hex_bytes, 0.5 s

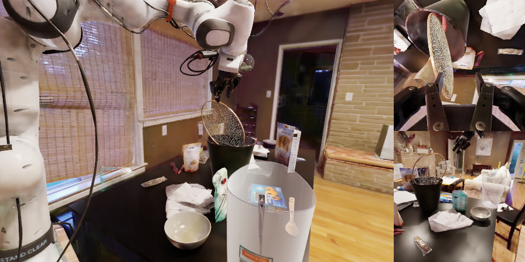R 107 22 806, -5 78 62, -84 31 -45, 52. Camera 531, 0 20 98, 100 -2 0

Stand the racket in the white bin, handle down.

5B173896B7F17FB6C66A2
